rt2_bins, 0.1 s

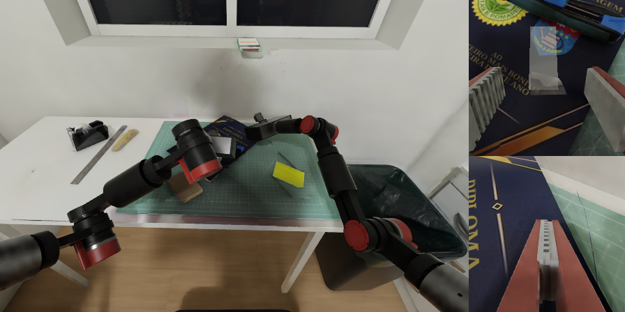R 771 -71 31, 72 45 -53, 53 -85 0, 0. L 596 55 61, 66 -9 -75, -14 -99 0, 52. Base. Head 0 42. Camera 105 0 487, 74 -1 -67, 0 -100 1

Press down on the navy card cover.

0 128 128 127 128 128 128 255 128 128 128 128 128 128 65 128 128 128 128 128
